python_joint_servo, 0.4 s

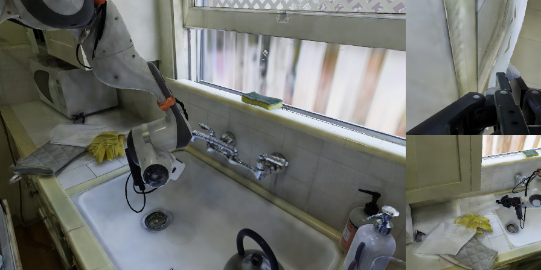R joints 10 43 -7 -122 123 113 -86, 588 211 46, 50 81 -32, 3 35 94, 9. Camera 169 -542 554, 58 67 -47, 76 -65 1
arm.servo_j([0.181, 0.750, -0.119, -2.130, 2.148, 1.966, -1.493])
arm.gripper.move(0.009)

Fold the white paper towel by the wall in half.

arm.servo_j([0.112, 0.938, -0.110, -2.006, 2.109, 1.803, -1.507])
arm.gripper.move(0.000)
